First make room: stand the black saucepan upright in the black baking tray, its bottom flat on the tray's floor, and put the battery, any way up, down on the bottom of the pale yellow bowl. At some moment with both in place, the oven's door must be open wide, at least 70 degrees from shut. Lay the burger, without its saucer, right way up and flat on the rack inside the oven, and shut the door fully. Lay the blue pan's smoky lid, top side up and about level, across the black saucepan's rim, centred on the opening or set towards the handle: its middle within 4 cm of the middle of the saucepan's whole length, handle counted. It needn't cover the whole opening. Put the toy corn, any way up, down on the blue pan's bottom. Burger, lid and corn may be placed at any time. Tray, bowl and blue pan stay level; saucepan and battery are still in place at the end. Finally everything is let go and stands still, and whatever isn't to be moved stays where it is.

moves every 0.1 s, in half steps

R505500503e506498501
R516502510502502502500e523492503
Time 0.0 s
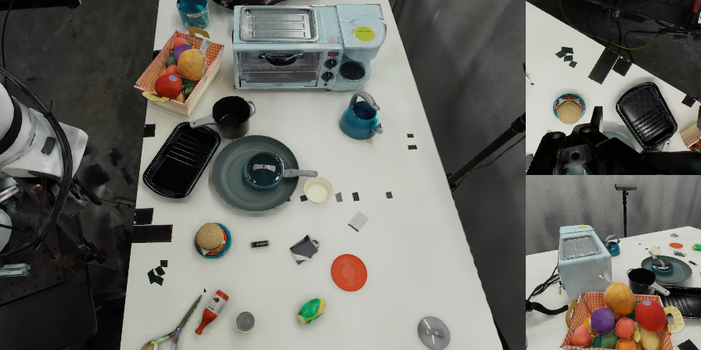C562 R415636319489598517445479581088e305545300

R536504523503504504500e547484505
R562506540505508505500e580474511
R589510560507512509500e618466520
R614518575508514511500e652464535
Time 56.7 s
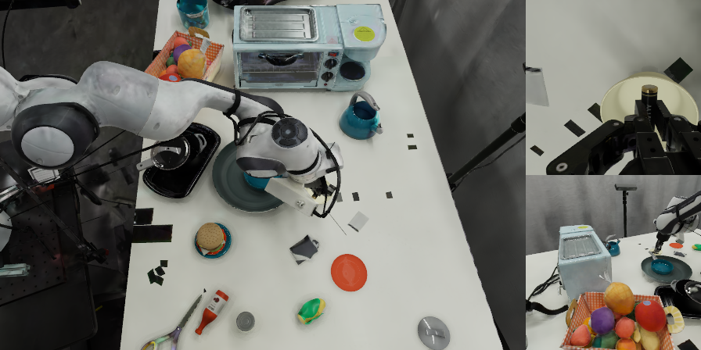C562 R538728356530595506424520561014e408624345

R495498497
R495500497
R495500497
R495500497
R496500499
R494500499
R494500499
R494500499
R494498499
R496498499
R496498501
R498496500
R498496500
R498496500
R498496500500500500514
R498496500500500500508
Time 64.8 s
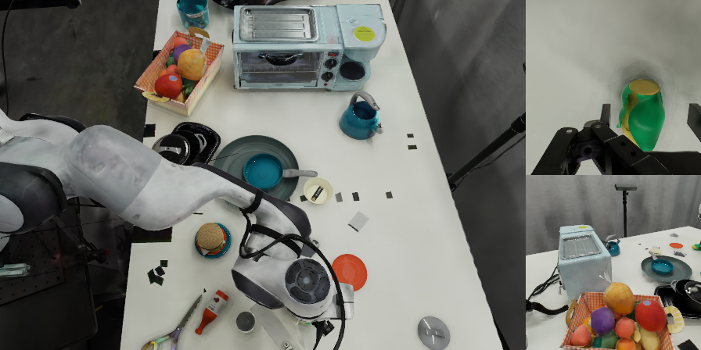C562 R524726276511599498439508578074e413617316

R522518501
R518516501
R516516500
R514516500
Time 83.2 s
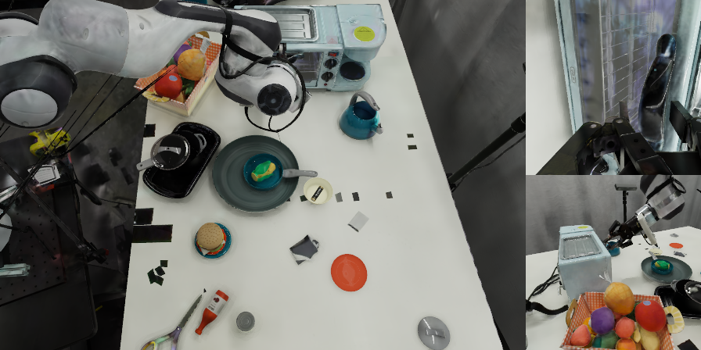C562 R512688442510554584500416554044e403605355

R496496501
R496496501
R496496501
R496496501500500500460
R498496500500500500460
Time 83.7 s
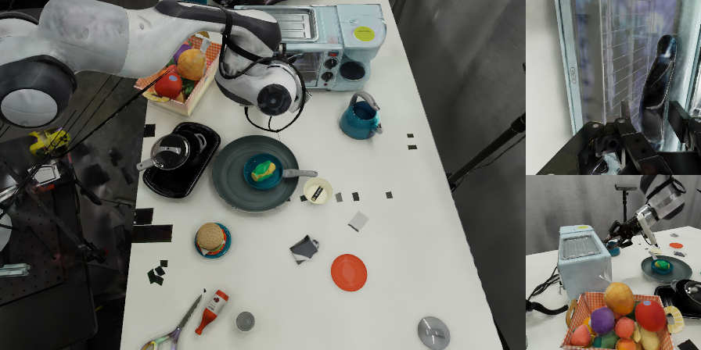C562 R512688442510554584500416554037e403605355

R498496500500500500460
R498496500500500500468
R498498500500500500476
R498498500500500500476
R498498500498500500476
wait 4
R498502486500500500490
R498504474
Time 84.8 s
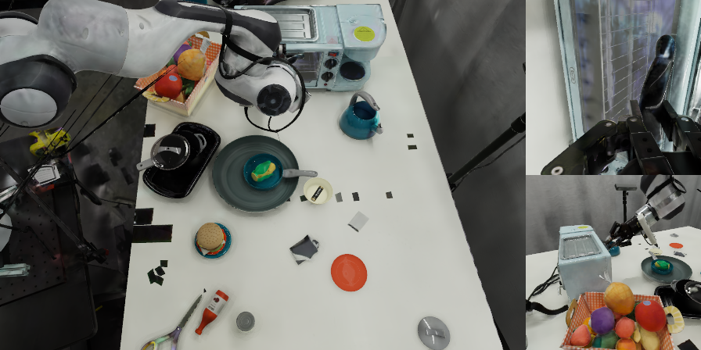C562 R512688442510553584500416554024e403604355

R497516450504500499490
R498526426504498501490
R499542405506498501490
R499554395506496499490
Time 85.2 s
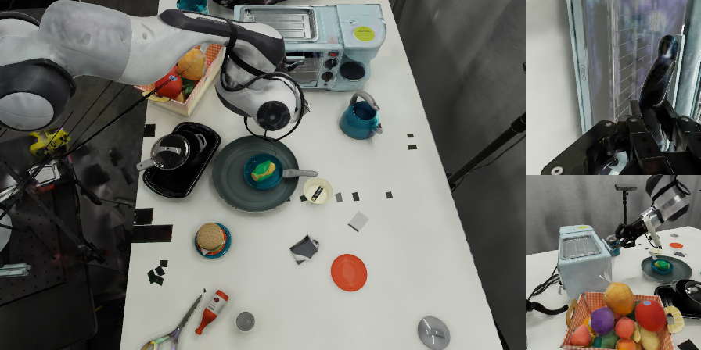C562 R512691435510551586500414551024e404603352

R498568397506498499490
R499576405506498499490
R499580421506498499490
R499582434508498499490
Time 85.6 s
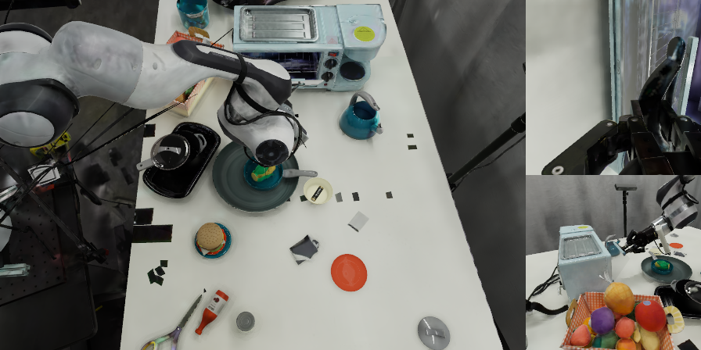C562 R512701422511548587501412548022e406605347

R501576449508496499490
R500570460508496499490
R502558471506494499490
R503544481506494499481
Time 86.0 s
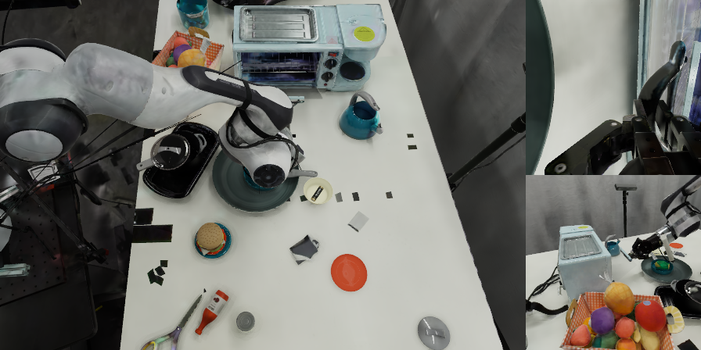C562 R511710415511547588502412547016e408610344

R507524493506494499484
R508512497506494497485
R508506501506494497485
R508506501506496497485
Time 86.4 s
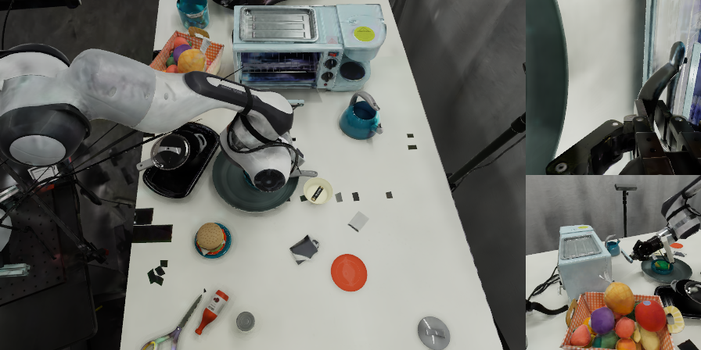C562 R511712415511546588502411546015e409612343

R508506501506496497490
R508506501506496497490
R508504501506496497490
R508502501
R507498503
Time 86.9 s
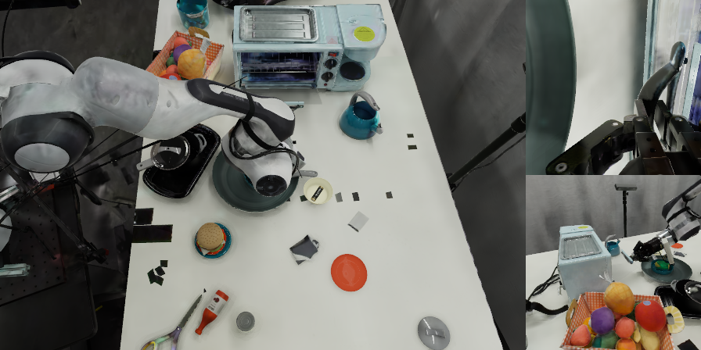C562 R511713414509544589501410544015e409614342

R507496503
R507494503
R507492503
R507492503
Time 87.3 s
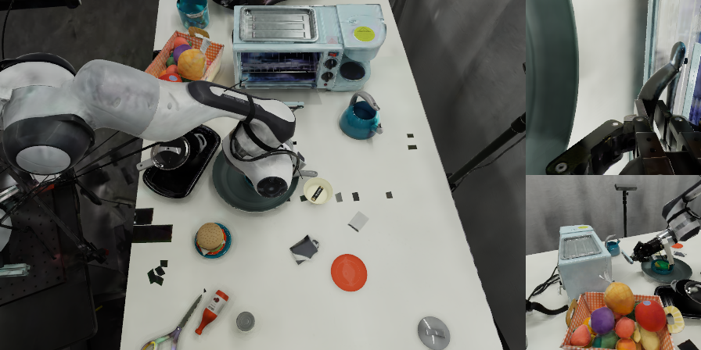C562 R511713414509543590500410544015e409615342

R507492503
R507492503
R507494503
R507494503
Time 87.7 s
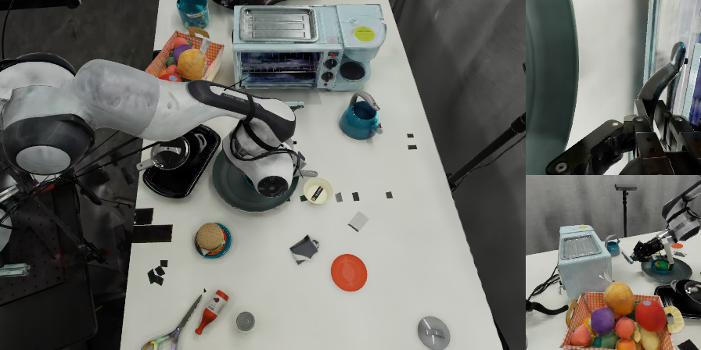C562 R511713414509544590499410544015e409615342

R507494503
R507494503498502500518
R507494503498502500518
R507494503498502500518
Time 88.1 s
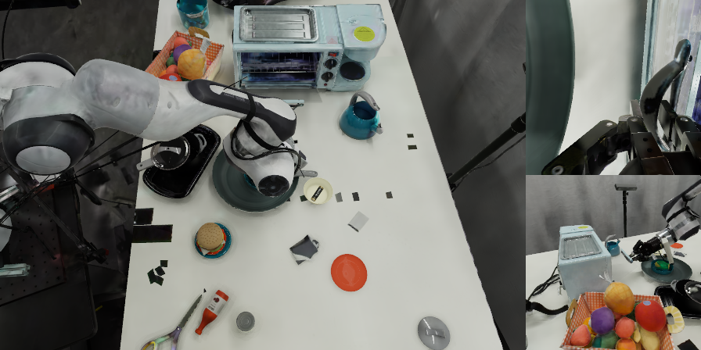C562 R512712415509543590498410544028e409615342

R502500502498502502509
R496510499
R492516497497502507500
R492516497497502507500
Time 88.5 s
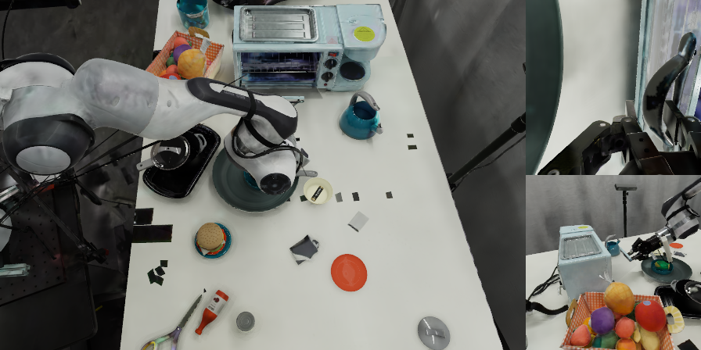C562 R513711415509543590498410543032e409615342

R492514497
R493514497
R493510497
R496506499
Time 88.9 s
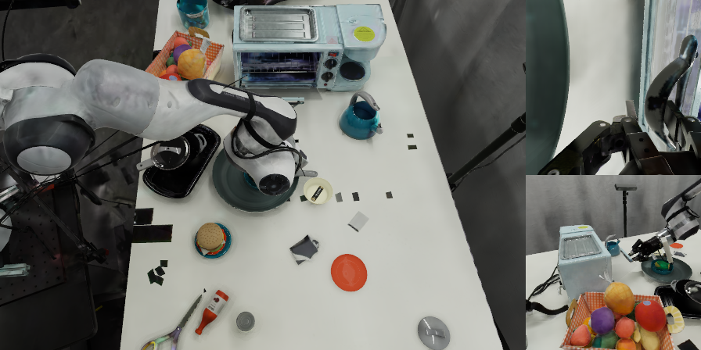C562 R512712415509544590500410544032e409615342

R496502499
R496500484
R496500472
R494482446
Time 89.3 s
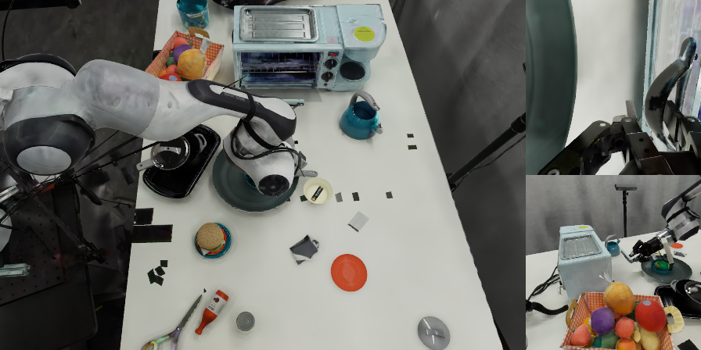C562 R512714414509545589501411545032e409615341

R492462426
R488418417
R482378416
R469358407509504507500
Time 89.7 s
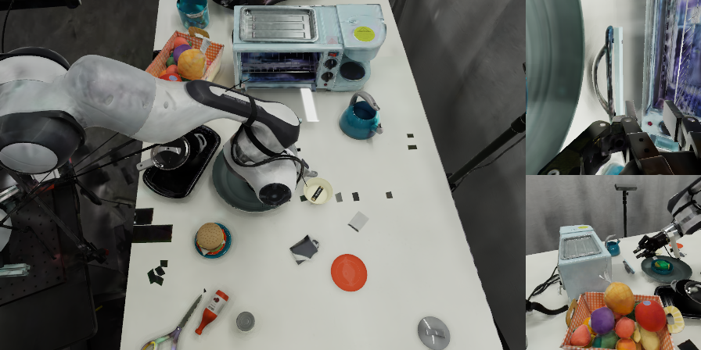C562 R513706404510546588502411546032e409607338

R453352400514510516500
R433382386523522535500
R418414378530532552500
R412444377537540561500
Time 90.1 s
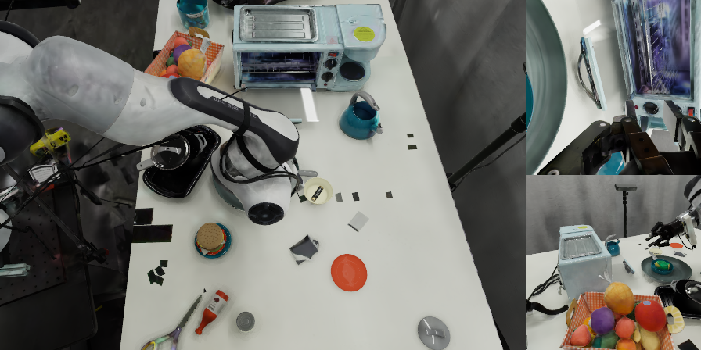C562 R508692389512542590522410538032e406590332

R413462383540546565500
R418468388542550567500
R424466394542552567500
R429462397541552565500
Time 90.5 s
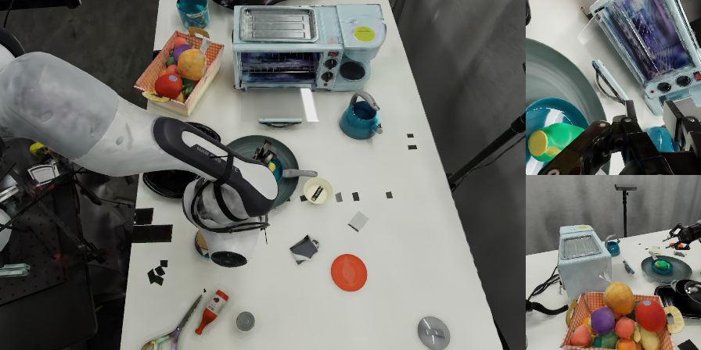C562 R497693372521533592558420515032e404582323

R433458396541552565500
R435456394541554565500
R436456392541554565500
R436458390541554563500
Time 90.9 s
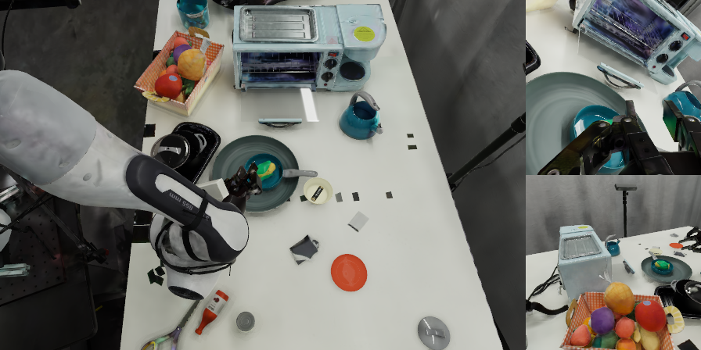C562 R489693359531528591580441490032e401577317

R436460388541554563500
R428472377541556563500
R421482368541556563500
R412500363536550554500
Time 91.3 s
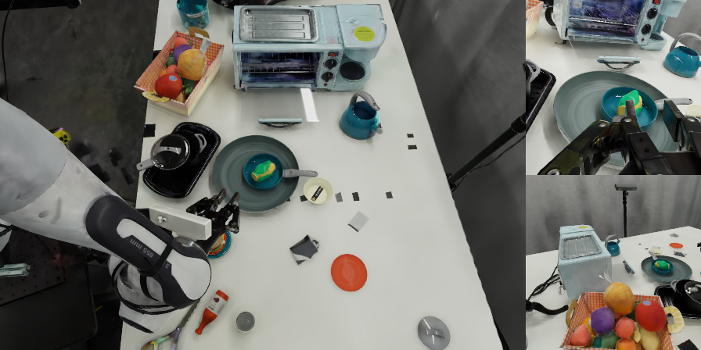C562 R477695339545528585589480460032e397571310

R408514362532544544500
R409532369524532527500
R410548377518522514500
R421554398513512504500
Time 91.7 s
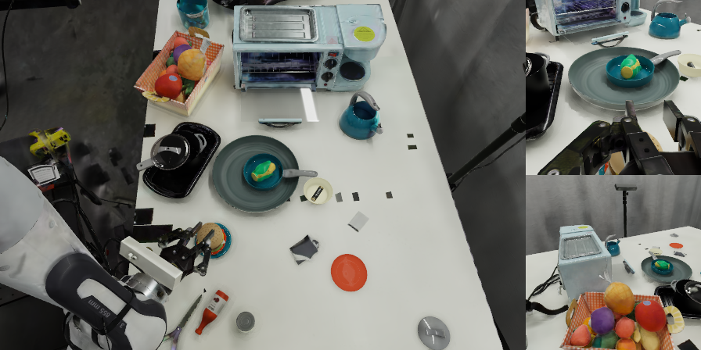C562 R465700321553529580584498445032e396571303

R431558415510506499500
R451546438507502495500
R467534454505500493500
R488516471503498492500
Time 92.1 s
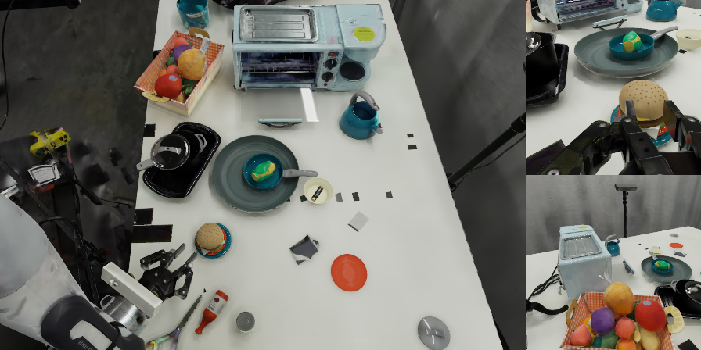C562 R454710310554529579582503442032e398578296

R501502482503498490500
R509492489503498490500
R509488489503498490500
R507486489503498490500
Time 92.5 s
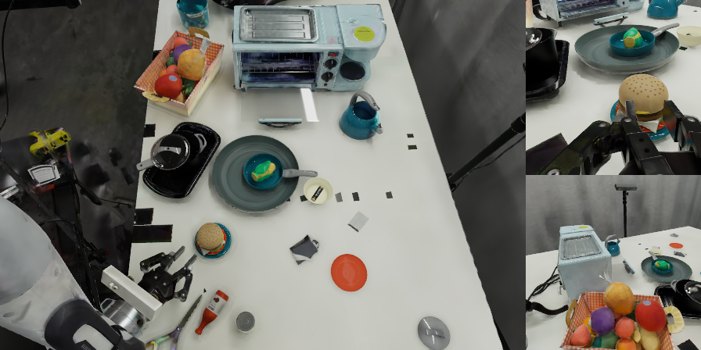C562 R453711310554529579582503443032e399580295

R507488491503500490500
R505490489503500492500
R501496492501500494500
R499498494
